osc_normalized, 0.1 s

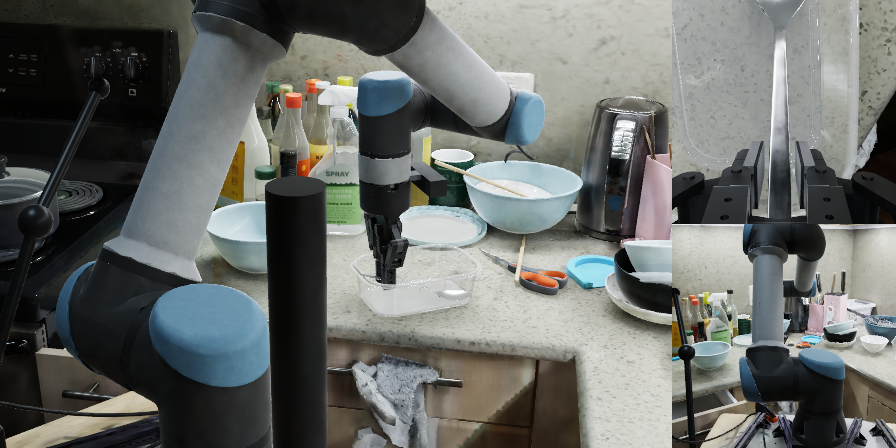R 445 191 62, 3 -1 -100, -43 -90 0, 19. Camera -443 -673 631, 63 69 -37, 74 -67 0

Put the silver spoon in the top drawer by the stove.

[-0.001, 0.000, 0.013, 0.000, 0.000, 0.000, 1.00]
